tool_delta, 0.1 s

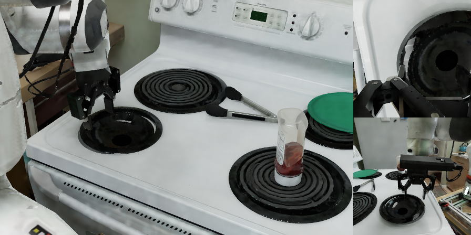R -173 634 1007, 3 100 7, 56 -7 82, 70. Camera 687, 0 53 85, 100 0 0

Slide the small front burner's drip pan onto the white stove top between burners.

R539512505505500488484
